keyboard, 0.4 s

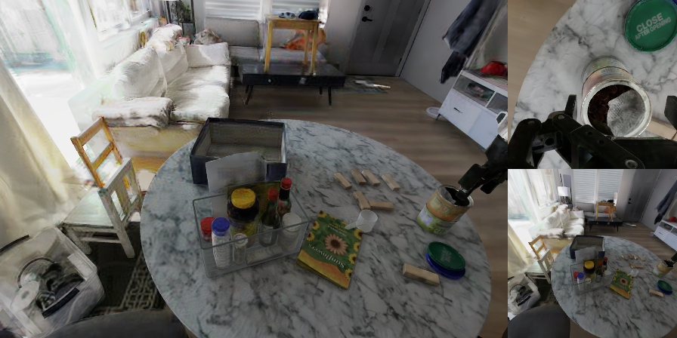R 581 413 452, 0 100 1, -95 0 -32, 87. Camera 566, 3 62 78, 100 -5 0

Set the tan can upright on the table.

> a2 f25 w5
